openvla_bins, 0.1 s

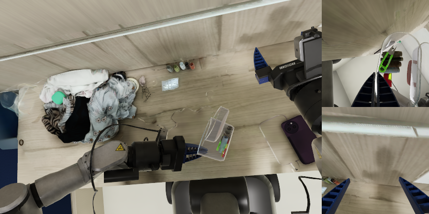R 286 -146 562, -10 -76 65, 93 -30 -20, 102. L 135 141 743, 97 -3 24, 8 -90 -44, 4. Camera 863, -23 -8 -97

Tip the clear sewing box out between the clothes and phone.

128 128 128 128 128 128 255 127 128 127 124 132 126 0
